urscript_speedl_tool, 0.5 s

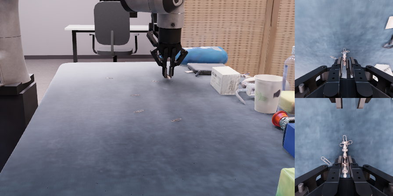R 75 225 1074, -1 100 9, 99 0 12, 11. L 67 169 1176, 6 81 -58, 99 2 12, 17. Camera 258, 0 29 96, 100 -2 0

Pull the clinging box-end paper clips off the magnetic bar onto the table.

speedl(in_tool([-0.003, -0.001, 0.018, 0.00, 0.00, -0.01]), a=5) # right
rq_move(255) # right
speedl(in_tool([-0.032, 0.002, 0.081, 0.00, -0.02, 0.00]), a=5) # left
rq_move(205) # left
